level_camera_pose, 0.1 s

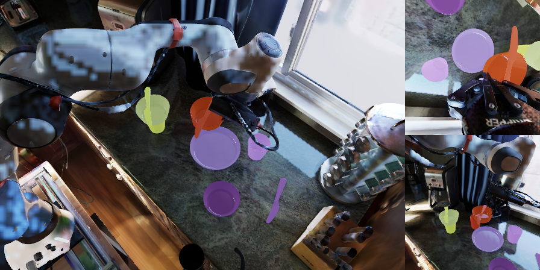R 74 745 534, -21 97 13, -89 -25 39, 2. Camera 921, 0 85 53, 100 0 0
R518686383479597513411475539002

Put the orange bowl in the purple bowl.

R520689366478597510411476539000
